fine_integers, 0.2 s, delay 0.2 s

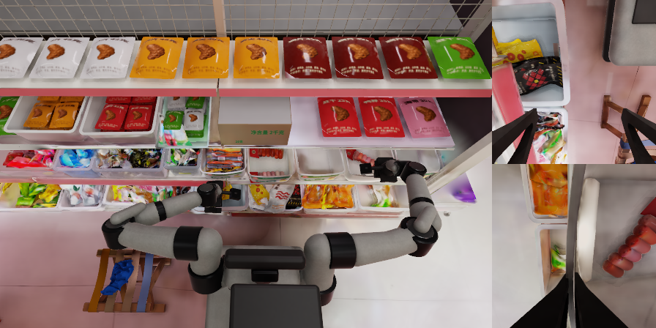R 419 -497 517, 15 6 -99, 99 1 15, 5. L 309 186 474, 1 0 -100, -100 0 -1, 89. Camera -106 33 1592, 47 2 -88, 2 -100 -1
41937,-49668,51654,21447,21868,2288,514,30934,18591,47372,-22114,22149,-104,8906

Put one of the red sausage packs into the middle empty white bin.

42644,-49090,51552,21271,22088,2161,0,30934,18591,47372,-22114,22149,-104,8905
